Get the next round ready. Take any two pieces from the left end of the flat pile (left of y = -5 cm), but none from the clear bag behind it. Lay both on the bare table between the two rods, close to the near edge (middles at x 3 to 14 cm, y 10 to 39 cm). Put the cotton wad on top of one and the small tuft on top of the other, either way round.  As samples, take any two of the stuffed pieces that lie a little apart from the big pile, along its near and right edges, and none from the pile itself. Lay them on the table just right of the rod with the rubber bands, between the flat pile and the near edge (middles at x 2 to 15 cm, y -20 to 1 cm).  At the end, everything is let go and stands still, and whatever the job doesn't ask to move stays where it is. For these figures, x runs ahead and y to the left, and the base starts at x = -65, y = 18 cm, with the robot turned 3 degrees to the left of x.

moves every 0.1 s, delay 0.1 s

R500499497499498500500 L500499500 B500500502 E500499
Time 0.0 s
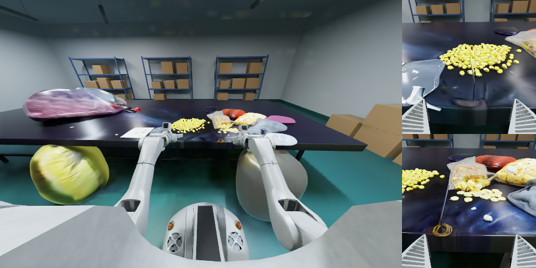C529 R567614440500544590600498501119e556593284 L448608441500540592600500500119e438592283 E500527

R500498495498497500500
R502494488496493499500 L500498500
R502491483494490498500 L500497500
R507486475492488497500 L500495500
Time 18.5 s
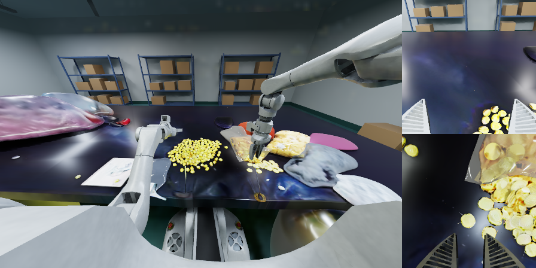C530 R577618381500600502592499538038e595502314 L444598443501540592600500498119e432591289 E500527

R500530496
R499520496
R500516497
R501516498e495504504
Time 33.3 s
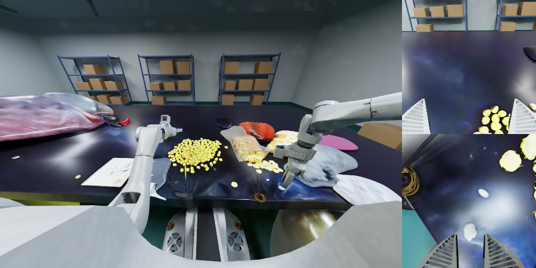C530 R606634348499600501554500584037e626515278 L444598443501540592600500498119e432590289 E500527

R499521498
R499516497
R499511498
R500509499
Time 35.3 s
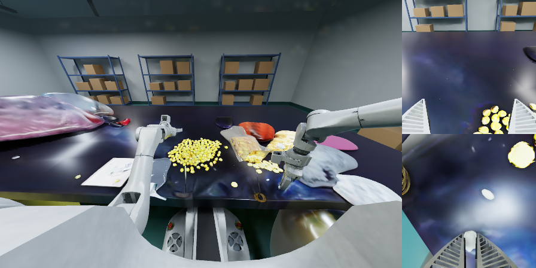C530 R606642348500600500554500584015e625517280 L444598443501540592600500498119e432590289 E500527

R500495500
R500490499
R501480500
R501472500
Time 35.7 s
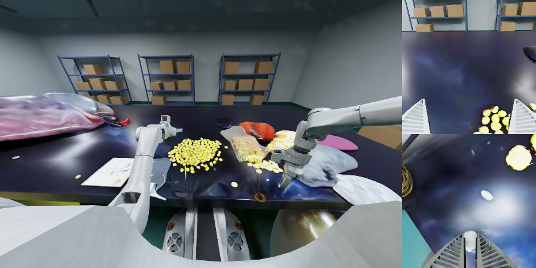C530 R606638347499600499554501584015e625516279 L444598443501540592600500498119e432590289 E500527

R501473501e503495490
R501477502e503498491
R500488501
R501495501
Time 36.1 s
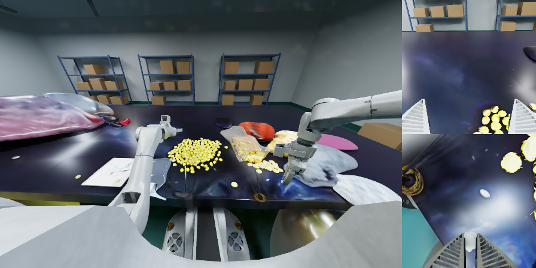C530 R606630348499600499554501584015e626514277 L444598443501540592600500498119e432590289 E500527

hold
hold
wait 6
R496495500
R492489501500501500500
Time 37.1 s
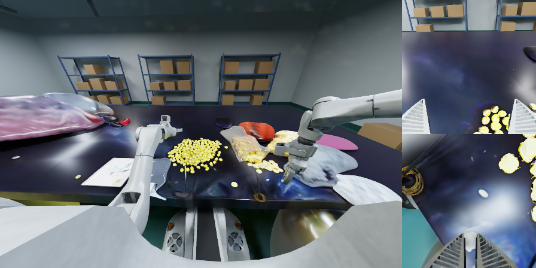C530 R606629347500600499554501584015e626513277 L444598443501540592600500498119e432590289 E500527

R482476503501502501500
R474466504501502500500
R469469505501503500500
R469479504
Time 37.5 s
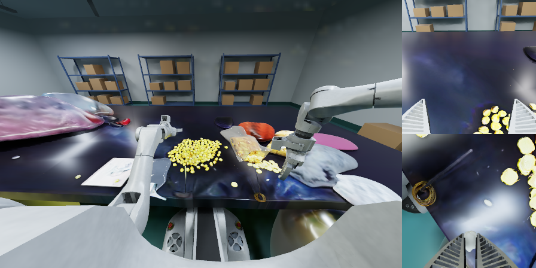C530 R596617349499600501557500582015e624510280 L444598443501540592600500498119e432590289 E500527

R472488500499502499500
R470495499499503499500e488488523
R467501499499504499500e486488525
R468500504500503499500
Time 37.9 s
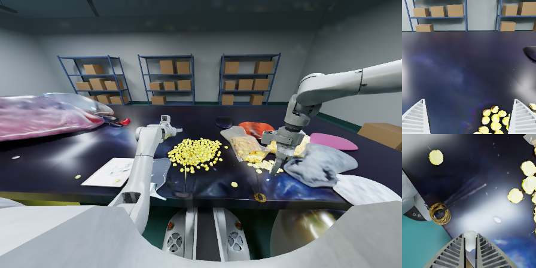C530 R583614349498600500561501579015e620506288 L444598443502540592600500498119e432590289 E500527

R468502503499503499500
R466505501499503499500
R467505501499503499500e479486524
R467509502500503499500e477483522
